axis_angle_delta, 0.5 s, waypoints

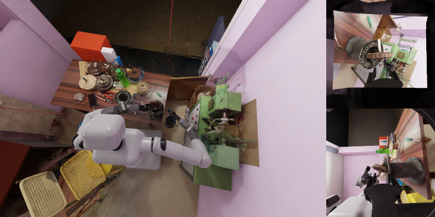R 313 -286 199, 63 78 2, 2 1 -100, 40. L 307 -134 253, 27 -69 -67, 37 -57 73, 43. Camera -7 -251 1241, 30 1 -95, 5 -100 1

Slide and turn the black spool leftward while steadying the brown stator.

right position: -0.4 0.1 0.5; rotation: -0.06 0.43 -0.90 1.2; gripper: 3.9
left position: 0.3 0.4 0.6; rotation: -0.77 -0.64 0.07 0.2; gripper: 4.3
